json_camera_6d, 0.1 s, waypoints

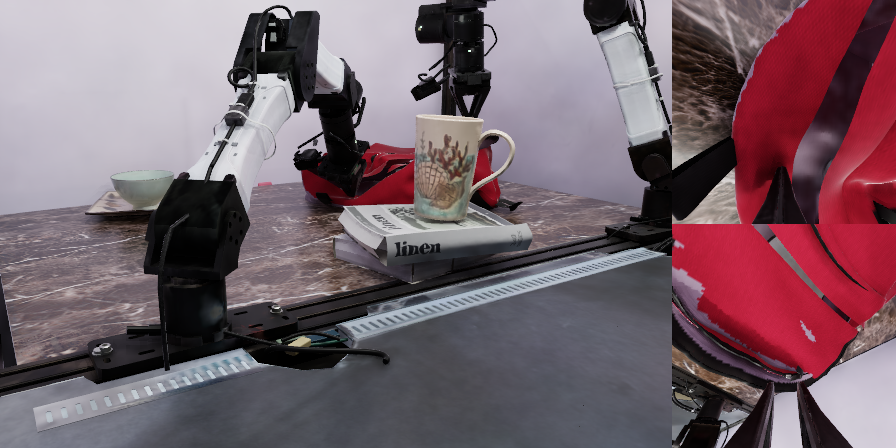R 265 -214 1185, 9 93 36, 1 -36 93, 25. L 29 -65 1174, 17 71 69, 43 -68 59, 0. Camera 269, -1 -97 -25
{"right": {"position": [0.265, -0.214, 1.185], "rotation": [-0.996, 0.083, 0.038, 0.006, -0.361, 0.933], "gripper": 0.025}, "left": {"position": [0.029, -0.065, 1.174], "rotation": [-0.887, -0.198, 0.417, 0.431, -0.680, 0.593], "gripper": 0.000}}

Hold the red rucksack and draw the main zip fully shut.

{"right": {"position": [0.273, -0.211, 1.198], "rotation": [-0.995, 0.096, 0.025, -0.012, -0.360, 0.933], "gripper": 0.026}, "left": {"position": [0.040, -0.052, 1.179], "rotation": [-0.894, -0.184, 0.410, 0.422, -0.654, 0.628], "gripper": 0.000}}
